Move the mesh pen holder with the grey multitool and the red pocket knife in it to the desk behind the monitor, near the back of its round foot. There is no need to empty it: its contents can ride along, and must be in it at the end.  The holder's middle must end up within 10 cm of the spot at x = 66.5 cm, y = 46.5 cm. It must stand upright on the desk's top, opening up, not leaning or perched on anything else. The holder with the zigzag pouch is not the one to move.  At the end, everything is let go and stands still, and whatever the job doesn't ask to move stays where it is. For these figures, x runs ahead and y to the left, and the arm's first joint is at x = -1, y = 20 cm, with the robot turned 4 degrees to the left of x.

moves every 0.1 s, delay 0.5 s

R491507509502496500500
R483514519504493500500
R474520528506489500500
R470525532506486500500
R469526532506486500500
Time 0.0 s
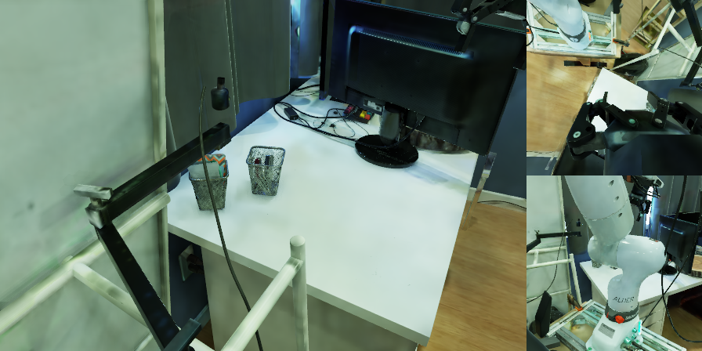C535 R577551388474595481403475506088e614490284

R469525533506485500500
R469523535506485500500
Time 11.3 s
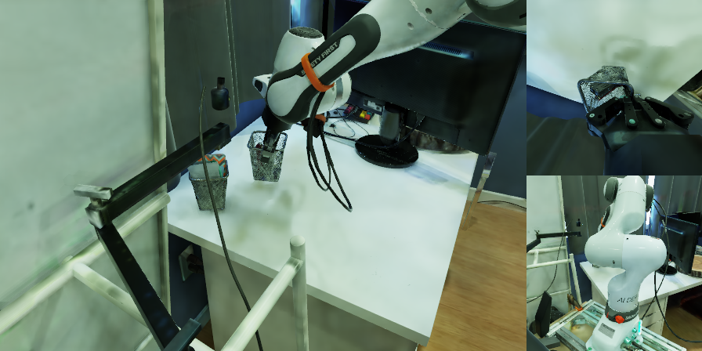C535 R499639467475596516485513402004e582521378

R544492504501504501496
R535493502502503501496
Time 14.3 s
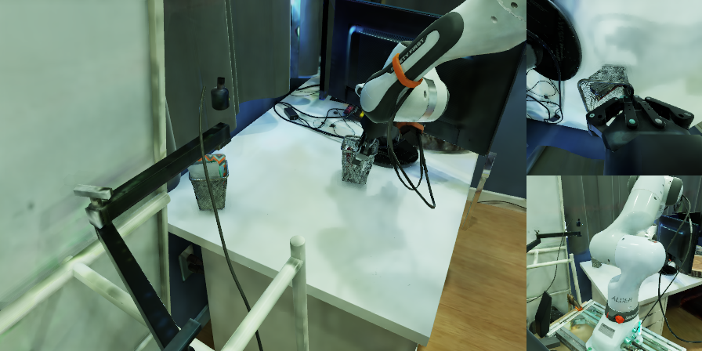C535 R560650478478596519469511406004e608517382

R499504510
R499504507
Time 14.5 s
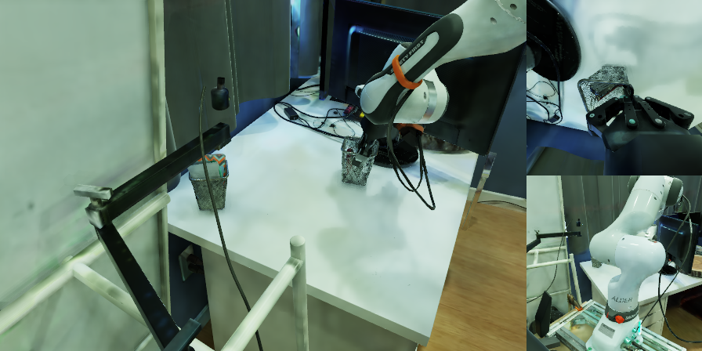C535 R560650478478596519469511406004e608517382

R499503505
R499501502
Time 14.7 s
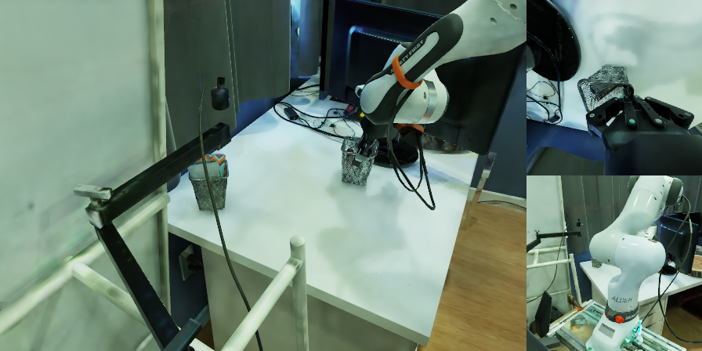C535 R560650478478596519469512406004e608517383

hold
hold
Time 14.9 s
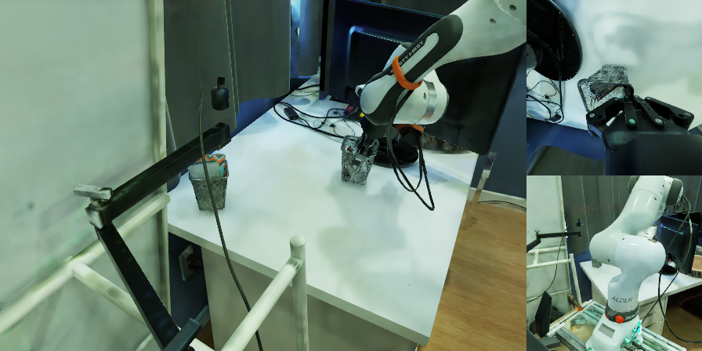C535 R560650480477595520468513406004e608518383

hold
hold
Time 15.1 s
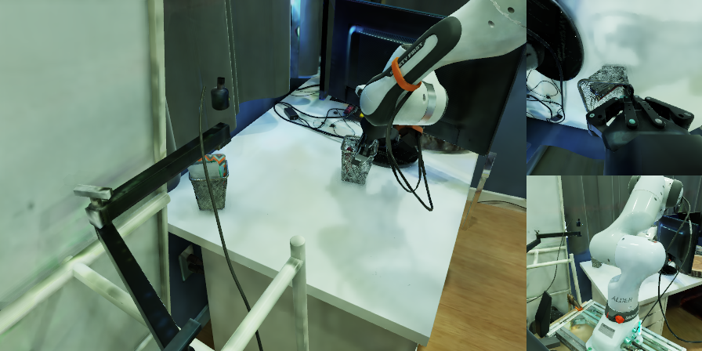C535 R560651481477595521468513406004e608519384

hold
hold
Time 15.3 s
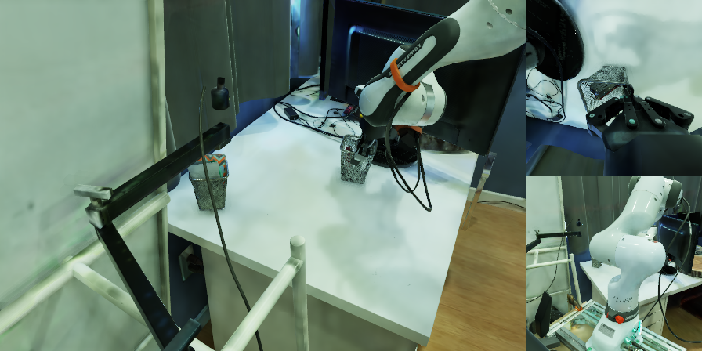C535 R560651481477595521469514406004e607519384

hold
R500499499499502500535
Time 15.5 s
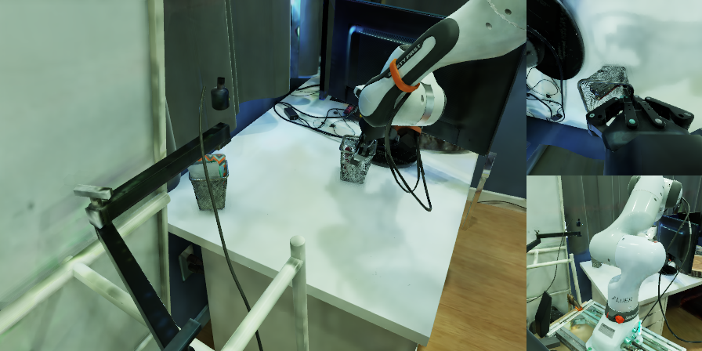C535 R560651481478595521469514406004e607519384

R500499499499502500535
R500500498499501500534
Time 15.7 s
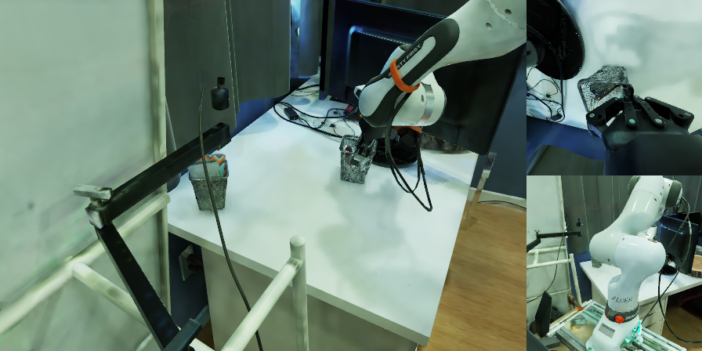C535 R560651481478595521469514406004e607519384

R500501496499501500525
R500502495499501500516
R501502495499500500507
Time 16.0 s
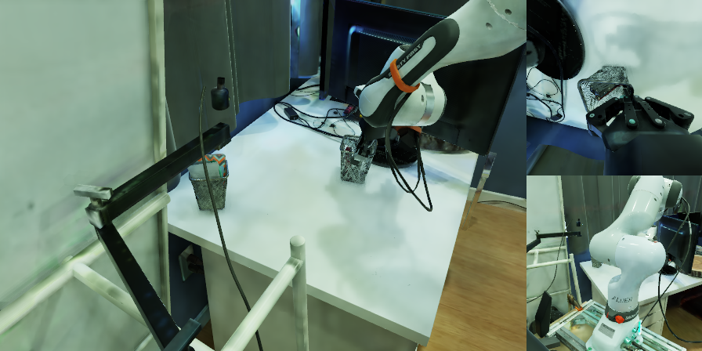C535 R560651481478595521469514406006e607519384

R501502495
R501502495
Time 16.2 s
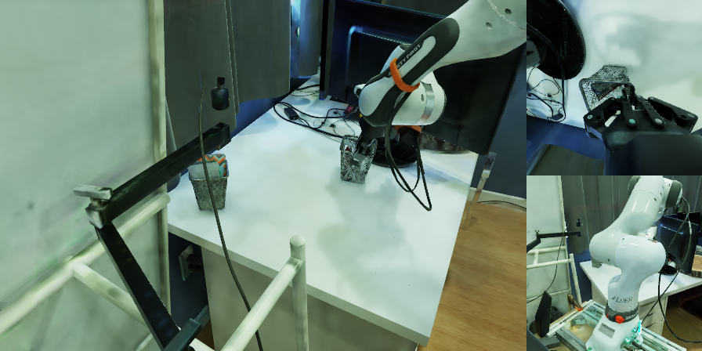C535 R560651482478595522469514406019e607519384

R501502496
R501501497
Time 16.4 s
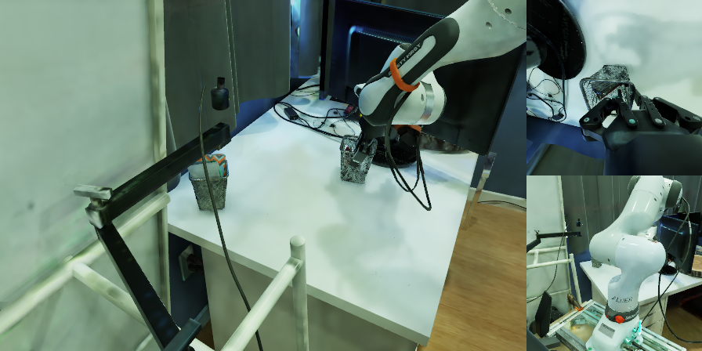C535 R560650482478595522468514406040e607519384

hold
hold
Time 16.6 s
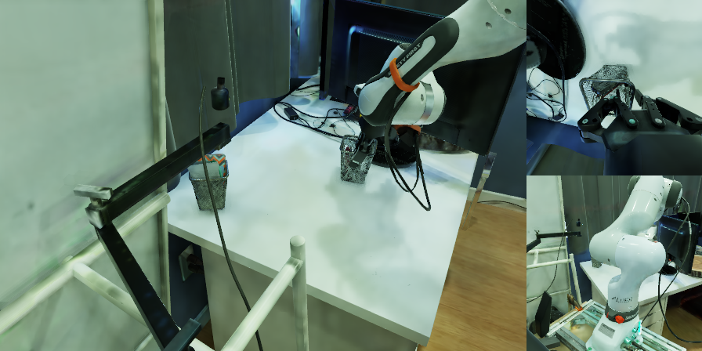C535 R560651482478595522468514406040e607519384

hold
R503489499
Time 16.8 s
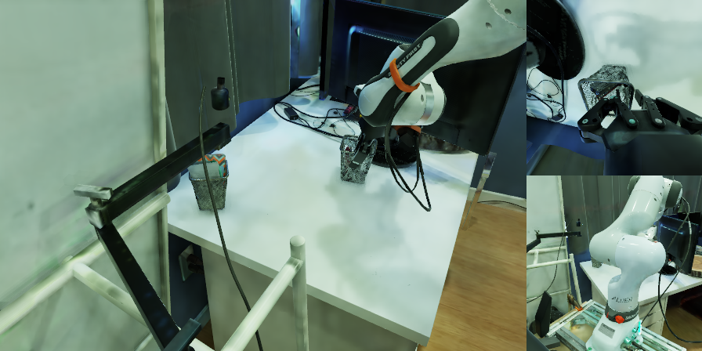C535 R560651481478595521468514406040e607519384

R504479498
R508460495
